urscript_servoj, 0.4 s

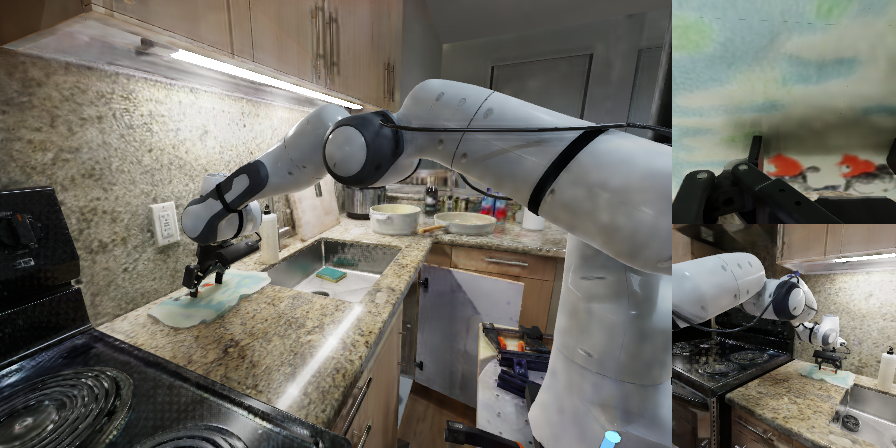R joints -10 65 3 -58 2 140 -12, 840 -109 10, 29 1 -96, -5 100 0, 88. Camera 167 438 392, 41 -88 -24, -91 -42 -2
servoj([-0.1692, 1.1330, 0.0506, -1.0170, 0.0357, 2.4488, -0.2057])
rq_move(0)

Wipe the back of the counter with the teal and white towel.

servoj([-0.0467, 1.1014, 0.0182, -1.0934, 0.0232, 2.4657, -0.0806])
